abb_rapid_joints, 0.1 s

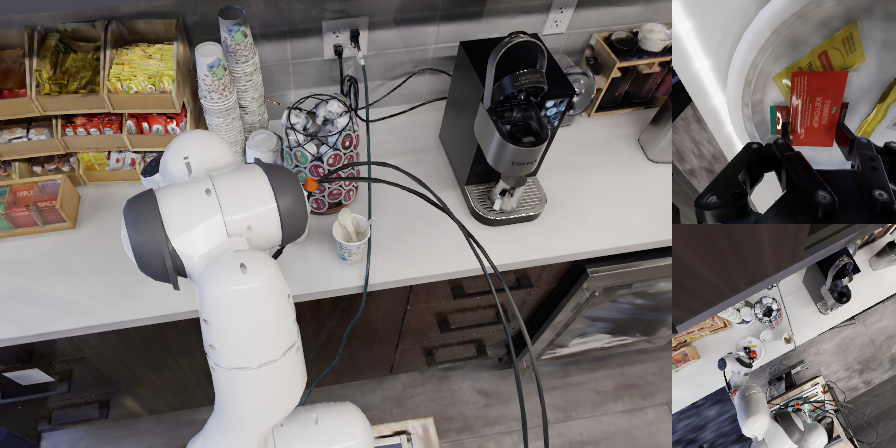R joints 6 30 11 -119 -28 138 138, 530 128 23, -6 -24 -97, 99 -17 -2, 47. Camera -147 -64 1078, 58 -6 -81, -12 -99 -1
MoveAbsJ [6.4,29.8,10.5,-119.3,-28.4,138.2,138.2], vmax, fine, tool0;
g_MoveTo 46.6;

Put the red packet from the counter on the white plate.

MoveAbsJ [7.3,29.8,9.8,-119.3,-29.5,138.7,139.5], vmax, fine, tool0;
g_MoveTo 7.2;
